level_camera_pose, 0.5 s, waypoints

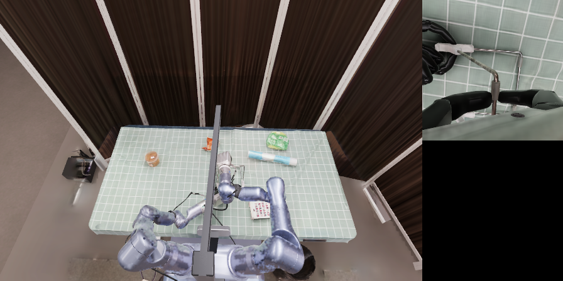R 47 1150 607, 0 100 1, -12 -1 99, 5, tips 6 104 98, -6 116 133, -12 84 79, -28 86 69, -45 90 61. L 20 1259 538, -14 55 82, 99 9 11, 12, tips -7 99 108, 11 115 139, 15 85 84, 32 86 77, 52 89 73. Camera 1269, -1 82 57, 100 2 0
R512788402500600501488499599005t500500500i500500500m500500500r500500500l500500500 L505815384486555582599509511012t500500500i500500500m500500500r500500500l500500500

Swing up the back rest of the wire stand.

R513783388500600500487500599000 L504816384486557581599510511000i500499500
